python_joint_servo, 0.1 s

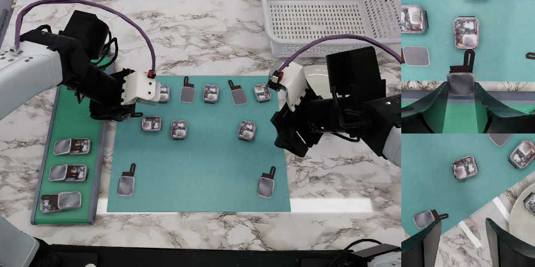R joints 16 77 51 -33 -24 -34, 277 -170 112, 34 53 -78, 84 -55 -1, 59. L joints -15 101 71 -48 27 73, 331 176 74, 6 -47 -88, -100 -1 -6, 34. Camera 7 3 704, 40 0 -92, 2 -100 1
right.servo_j([0.272, 1.336, 0.896, -0.579, -0.425, -0.587])
right.gripper.move(0.059)
left.servo_j([-0.263, 1.763, 1.242, -0.844, 0.471, 1.274])
left.gripper.move(0.034)

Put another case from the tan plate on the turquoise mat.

right.gripper.move(0.060)
left.servo_j([-0.297, 1.773, 1.225, -0.782, 0.493, 1.222])
left.gripper.move(0.023)
